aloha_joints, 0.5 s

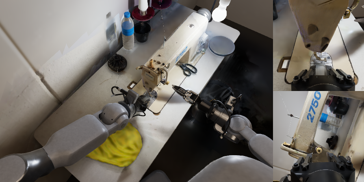R joints -123 48 69 121 119 -14 -22, 398 -370 128, 95 31 0, 11 -33 -94, 38. L joints -28 -81 78 -90 -94 22 -11, 470 -281 10, 25 -71 -66, -95 -32 -1, 26. Camera 131 13 852, 41 -28 -87, -56 -83 0
[-0.481, -1.410, 1.355, -1.573, -1.649, 0.385, -0.187, 0.29, -2.150, 0.833, 1.203, 2.110, 2.082, -0.242, -0.380, 0.43]

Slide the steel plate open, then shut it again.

[-0.500, -1.404, 1.343, -1.585, -1.670, 0.410, -0.188, 0.30, -2.101, 0.794, 1.166, 2.100, 2.094, -0.216, -0.348, 0.42]
